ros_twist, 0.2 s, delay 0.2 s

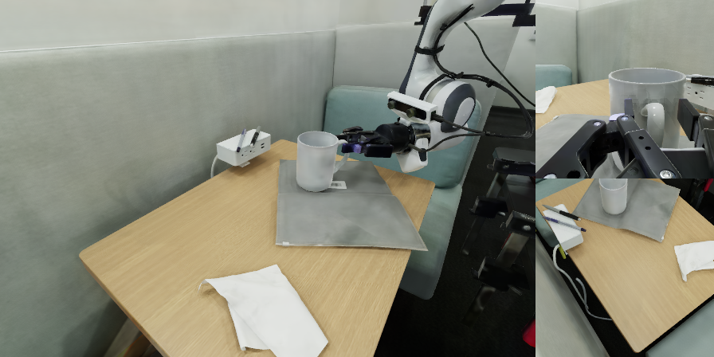R 491 -76 106, 67 74 4, 74 -67 0, 46. Camera 350 491 353, 44 -73 -52, -86 -51 0

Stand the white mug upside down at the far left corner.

twist: {linear: {x: -0.001, y: -0.002, z: 0.000}, angular: {x: 0.00, y: 0.00, z: 0.00}}
gripper: {position: 0.045}
